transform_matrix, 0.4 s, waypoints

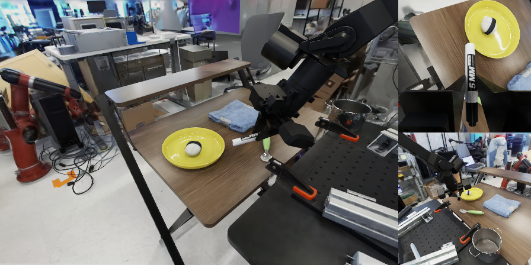R 422 114 102, 37 29 -88, 86 -47 21, 13. Camera 210 459 371, 66 -51 -56, -63 -77 -4
matrix: 0.359 0.855 0.374 0.422 0.832 -0.474 0.286 0.114 0.422 0.209 -0.882 0.102; gripper: 0.013

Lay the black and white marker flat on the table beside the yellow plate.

matrix: 0.522 0.770 0.366 0.446 0.636 -0.638 0.435 0.216 0.568 0.006 -0.823 0.054; gripper: 0.000
